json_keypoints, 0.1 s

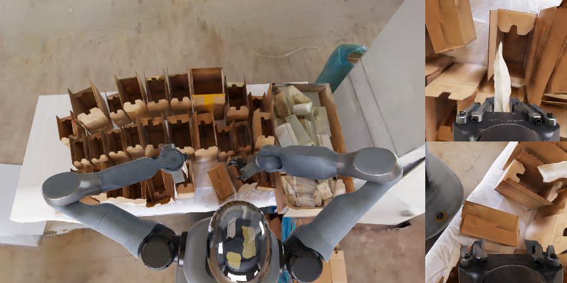R 352 -17 262, 6 41 -91, 73 60 32, 68. L 399 232 273, 36 2 -93, -31 94 -10, 25. Camera 4 54 1440, 39 3 -92, 7 -100 0
{"right": {"points": [345.7, -67.0, 371.4, 320.2, -43.9, 248.2, 384.8, 9.3, 276.5]}, "left": {"points": [356.5, 229.5, 385.0, 392.3, 253.0, 270.7, 406.3, 210.9, 275.1]}}

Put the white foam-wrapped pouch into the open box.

{"right": {"points": [366.5, -56.5, 363.7, 324.7, -43.8, 244.0, 397.6, 0.2, 253.9]}, "left": {"points": [340.6, 230.9, 372.2, 390.4, 262.0, 266.1, 399.6, 229.1, 266.3]}}
